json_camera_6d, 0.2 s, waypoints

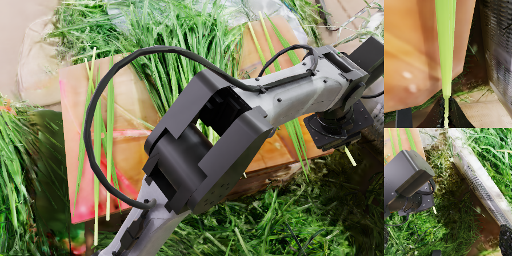R 317 -83 428, 10 -3 99, 99 -2 -10, 94. L 293 28 703, 43 46 77, 88 -42 -24, 6. Camera 688, -10 -44 -89
{"right": {"position": [0.317, -0.083, 0.428], "rotation": [-0.023, -0.999, -0.024, 0.995, -0.021, -0.099], "gripper": 0.094}, "left": {"position": [0.293, 0.028, 0.703], "rotation": [-0.213, -0.780, 0.588, 0.876, -0.419, -0.239], "gripper": 0.006}}

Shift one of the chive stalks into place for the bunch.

{"right": {"position": [0.317, -0.083, 0.428], "rotation": [-0.023, -0.999, -0.024, 0.995, -0.021, -0.099], "gripper": 0.094}, "left": {"position": [0.290, 0.026, 0.699], "rotation": [-0.216, -0.781, 0.587, 0.880, -0.416, -0.230], "gripper": 0.004}}
